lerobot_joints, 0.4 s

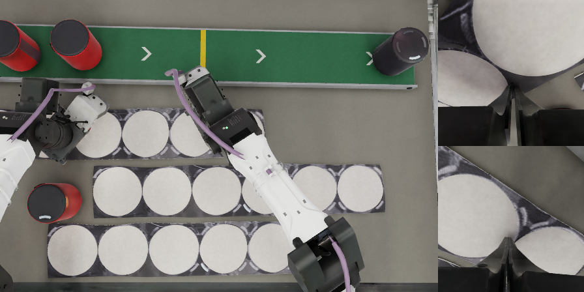R joints 33 136 112 -46 1 2, 430 -27 18, 29 18 -94, 51 -86 -1, 0. L joints -3 119 85 -51 3 38, 380 304 16, 8 -5 -100, -65 -76 -1, 5. Camera 303 -12 878, 10 -3 -99, 1 -100 3
{"right_j1.pos": 33.1, "right_j2.pos": 136.0, "right_j3.pos": 112.3, "right_j4.pos": -45.5, "right_j5.pos": 1.4, "right_j6.pos": 1.7, "right_grip.pos": 0, "left_j1.pos": -2.5, "left_j2.pos": 118.9, "left_j3.pos": 85.1, "left_j4.pos": -50.8, "left_j5.pos": 2.5, "left_j6.pos": 38.3, "left_grip.pos": 5}

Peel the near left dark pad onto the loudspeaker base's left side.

{"right_j1.pos": 32.8, "right_j2.pos": 136.9, "right_j3.pos": 111.0, "right_j4.pos": -44.5, "right_j5.pos": 1.0, "right_j6.pos": 0.9, "right_grip.pos": 0, "left_j1.pos": -2.1, "left_j2.pos": 111.0, "left_j3.pos": 89.7, "left_j4.pos": -58.4, "left_j5.pos": 1.9, "left_j6.pos": 33.0, "left_grip.pos": 0}
